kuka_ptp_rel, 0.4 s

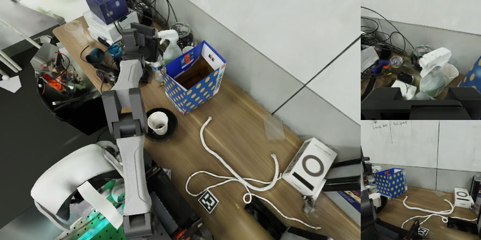R joints 58 158 135 -4 28 12, 432 553 186, 82 42 -40, 46 -89 2, 27. Camera 136 2 784, 26 32 -91, 77 -63 0

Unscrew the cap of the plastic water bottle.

PTP_REL {A1 0.00, A2 -1.72, A3 -5.84, A4 3.16, A5 -0.54, A6 -0.04}
GRIP(0.0)
